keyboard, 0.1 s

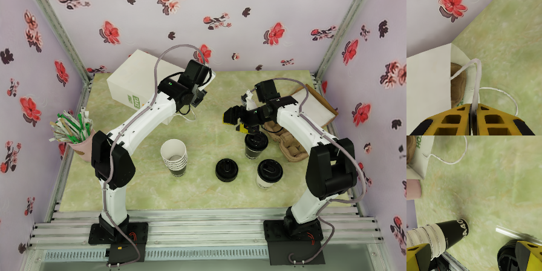R 100 795 516, -69 71 16, 72 69 4, 72. L -41 712 622, 6 68 73, 74 46 -49, 4. Camera 965, 0 86 51, 100 0 0

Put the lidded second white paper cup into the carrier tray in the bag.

R> d8 r1 s3 q2 l4 z13 L> a1 f12 w3 k1 l1 x4
